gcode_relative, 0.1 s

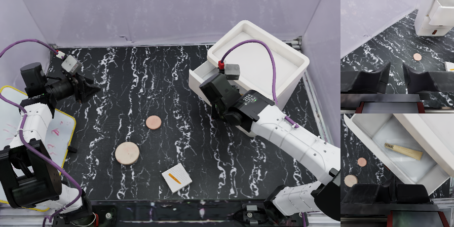R 279 -137 202, 70 -4 -71, -6 -100 0, 6. L 389 279 201, 64 -71 -27, -74 -67 2, 40. Camera -180 0 950, 51 2 -86, 0 -100 -3

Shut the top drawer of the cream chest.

T1 G91 G1 X6.9 Y-7.5 Z0.5 A-0.1 B0.0 C-0.2 S6.0
T2 G91 G1 X0.0 Y0.0 Z0.0 A0.0 B0.0 C0.0 S39.7
